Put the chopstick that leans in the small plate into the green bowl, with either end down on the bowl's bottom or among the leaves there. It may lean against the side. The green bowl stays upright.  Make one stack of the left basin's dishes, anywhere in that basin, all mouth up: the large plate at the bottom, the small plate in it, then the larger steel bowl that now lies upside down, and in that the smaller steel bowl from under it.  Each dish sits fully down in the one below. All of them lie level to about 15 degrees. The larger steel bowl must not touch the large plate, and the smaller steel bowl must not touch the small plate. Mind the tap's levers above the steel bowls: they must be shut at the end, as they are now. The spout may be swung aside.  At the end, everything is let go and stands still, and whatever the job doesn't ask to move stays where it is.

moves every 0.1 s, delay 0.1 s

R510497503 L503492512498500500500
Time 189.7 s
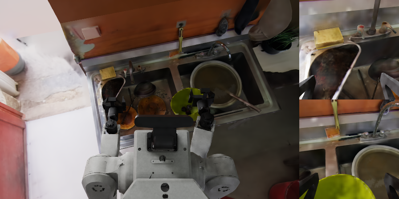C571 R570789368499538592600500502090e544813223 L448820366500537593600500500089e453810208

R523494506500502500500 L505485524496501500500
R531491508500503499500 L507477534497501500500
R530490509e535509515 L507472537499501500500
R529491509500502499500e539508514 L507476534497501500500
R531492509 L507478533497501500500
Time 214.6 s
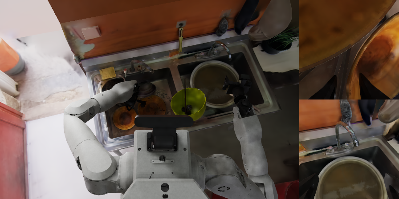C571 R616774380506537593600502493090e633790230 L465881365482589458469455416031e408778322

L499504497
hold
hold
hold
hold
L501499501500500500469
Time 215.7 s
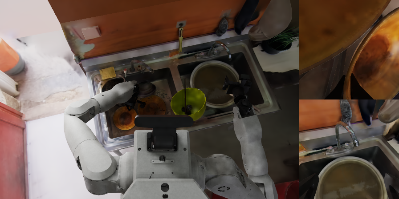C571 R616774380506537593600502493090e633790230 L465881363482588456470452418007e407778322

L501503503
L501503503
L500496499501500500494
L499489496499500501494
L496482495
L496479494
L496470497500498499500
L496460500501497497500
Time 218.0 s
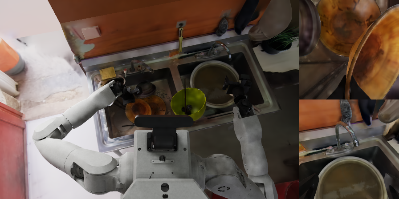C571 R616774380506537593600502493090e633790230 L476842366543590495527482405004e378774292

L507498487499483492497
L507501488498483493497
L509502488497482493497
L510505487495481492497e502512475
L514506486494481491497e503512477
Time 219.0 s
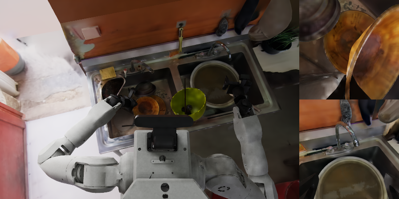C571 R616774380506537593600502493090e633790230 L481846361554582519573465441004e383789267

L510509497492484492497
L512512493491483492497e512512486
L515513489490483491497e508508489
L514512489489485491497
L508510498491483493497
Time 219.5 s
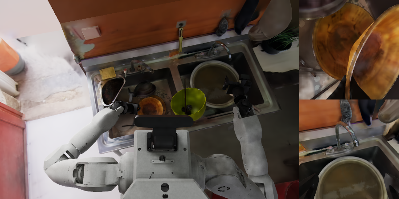C571 R616774380506537593600502493090e633790230 L485854357557579522582450472004e388795260

L512510496491483491497e510508489
L515511492491483490497e507506491
L513511491491484492497
L507510498492483493497
L512511496491485492497
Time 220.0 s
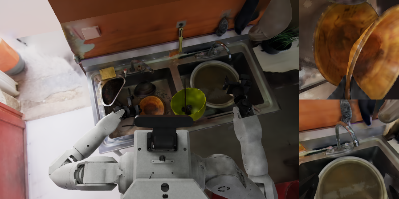C571 R616774380506537593600502493090e633790230 L487861356556578529580440506004e394800254

L514511493491487492497
L510508495493490494497
L507505498495493495497
L505504499495495496497
L504502502496495496497
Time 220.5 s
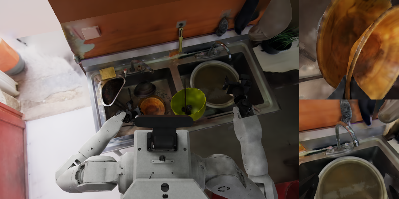C571 R616774380506537593600502493090e633790230 L491868352556578528572437529004e401804248

L505502501497496496497
L505503500497496496497
L505503499497496497497
L504501501498496497497
L504497502499498497497
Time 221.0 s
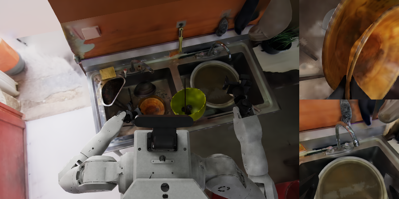C571 R616774380506537593600502493090e633790230 L491871352556578527569438538004e404806247

L503496503
L503495503
L503495504
L503495503
L503495503
L502495503
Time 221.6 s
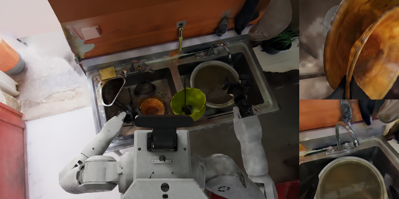C571 R616774380506537593600502493090e633790230 L492871351557578526568438540004e404806247

L502497502
L501498501
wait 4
L500503502501500502497
L500506502501500503497
L500507502500500504497
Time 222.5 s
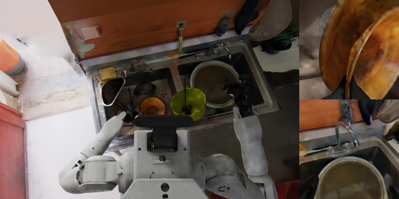C571 R616774380506537593600502493090e633790230 L492871352557578527567437539004e405806247

L500508501500499503497
L500508502500499503497
L499508502
L499508502500500502497
L499508502
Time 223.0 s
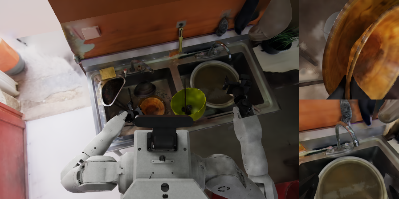C571 R616774380506537593600502493090e633790230 L492873353553580528569440540004e406807248

L499507501
L499508502
L499508502
L499507502
L499506499
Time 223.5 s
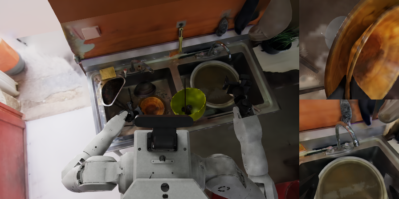C571 R616774380506537593600502493090e633790230 L491876355553579529569439540004e407808249

L499505498
L499504498
L500504498
L500503498
L500503497
L499503497
L499503498
L499502498
L500502498
L500501498
hold
L500500500
L500500500
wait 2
L500500500500500500514
L500500500500500500512
L500500500500500500510
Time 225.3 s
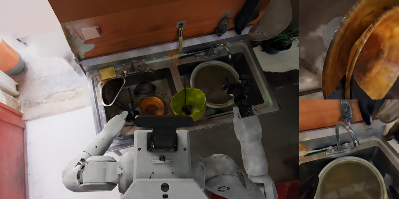C571 R616774380506537593600502493090e633790230 L492876355554579529569439539009e407808249

hold
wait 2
L489482496501500501500
L478465490
L481461495506505505500
L483471503510508510500
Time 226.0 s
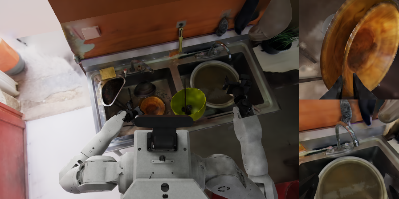C571 R616774380506537593600502493090e633790230 L491869354554579529569439538014e404806248

L493474509512510512500
L498472512512510511500
L500470514513510511500
L497471515513510512500
L495472515513510512500
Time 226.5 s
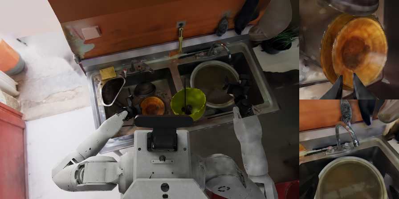C571 R616774380506537593600502493090e633790230 L486855357542582538586450513014e396801252

L496472514513510511500
L497471514513510512500
L497472514512511512500
L497471514512511512500
L496471515513510512500
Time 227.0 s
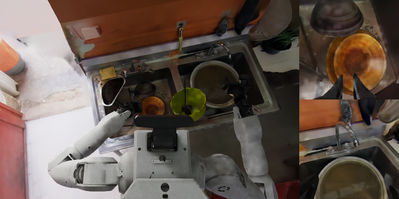C571 R616774380506537593600502493090e633790230 L485842363533581548594469488014e391797259

L496471515513510512500
L497472514513510512500
L497472514513510512500
L496473514513510511500
L497479512512511511500
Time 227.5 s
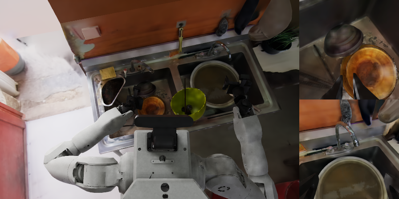C571 R616774380506537593600502493090e633790230 L484829370526575561594494467014e387793267

L495484512511511512500
L495491511510512513500
L494496511509512513500
L494504510508512512500e484476522
L494509510508513512500e484475522
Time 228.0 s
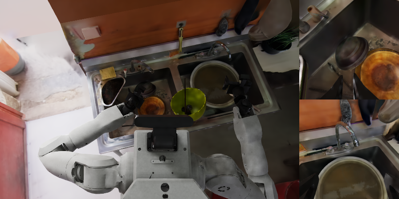C571 R616774380506537593600502493090e633790230 L485824373525569568584520449014e381786275

L491512512508514513500
L489512515508513514500
L491512513508512513500
L494515509507513512500
L494516508507513512500
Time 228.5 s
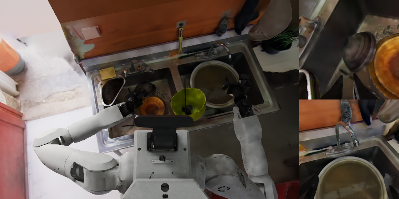C571 R616774380506537593600502493090e633790230 L483832377527567570562543434014e377777283

L492516510507513513500
L493514512507513513500
L494513511507513512500
L494514510507513512500
L495515510507513512500
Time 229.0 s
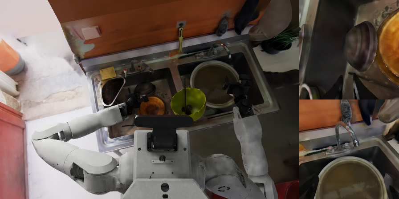C571 R616774380506537593600502493090e633790230 L482842379529565570533562428014e376773289

L494516510507513512500
L496515511507513512500
L497515510507513512500
L499514509507514512500
L500513508506513511500
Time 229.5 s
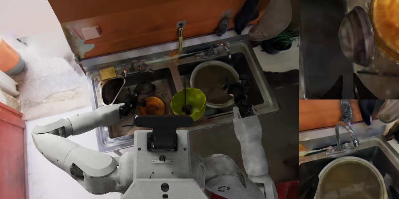C571 R616774380506537593600502493090e633790230 L479852382531564570501574432014e376770295

L499511508505510509500
L500508508504508507500e504506499
L501504505502505504500e503509494
L500507500501504503500
L500513494500505504500
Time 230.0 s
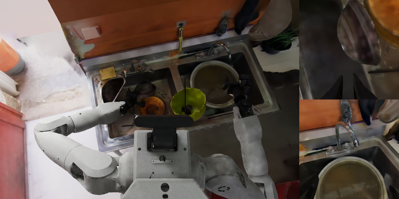C571 R616774380506537593600502493090e633790230 L478854386533563571481578440014e378770297

L500511498502506505500
L501506503503505504500e503506497
L501504505503505504500e503507496
L500504502501503503500
L501507495
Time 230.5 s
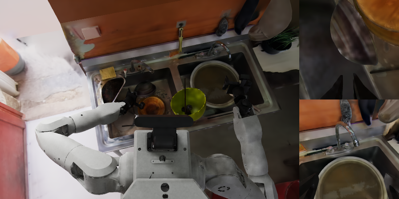C571 R616774380506537593600502493090e633790230 L478858387534562570471578445014e378771297

L501504496
L502501499
hold
hold
hold
hold
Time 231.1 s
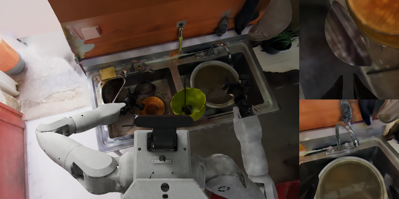C571 R616774380506537593600502493090e633790230 L478859386534564569469577444014e379772297

hold
L501503500500501500540
L502506501500501500540
L502507502500500500540
L503508502500500500540
L503508501500500500528e505510496
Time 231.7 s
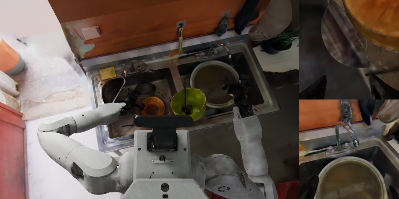C571 R616774380506537593600502493090e633790230 L478862386534564569469577444067e380773297

L503507501500500500512e505510495
L504509501
L504511503
L505508507
L506506508
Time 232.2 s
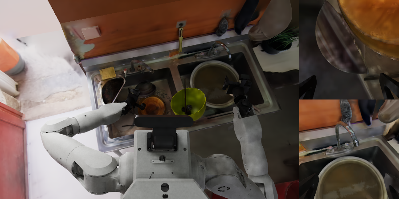C571 R616774380506537593600502493090e633790230 L480866388534564569469577444087e383777297

L506507510
L506508511
L507509511
L508509512
L507505510
